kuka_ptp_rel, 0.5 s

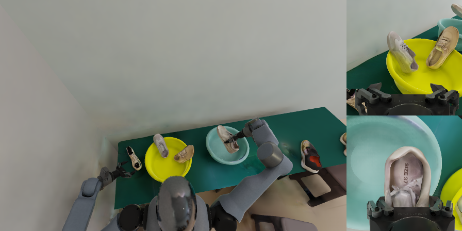R joints -106 -49 28 65 -80 20 67, 525 -420 242, 12 45 -89, -59 75 30, 80. L joints 143 -37 -105 -126 -61 24 44, 321 325 257, 60 -55 -58, -63 -77 9, 103. Camera -41 -4 1304, 62 2 -78, 1 -100 -3

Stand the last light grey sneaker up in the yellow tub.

R: PTP_REL {A1 3.40, A2 1.20, A3 -0.18, A4 2.68, A5 -0.75, A6 -1.06, A7 -0.81}
R: GRIP(39.9)
L: GRIP(102.7)
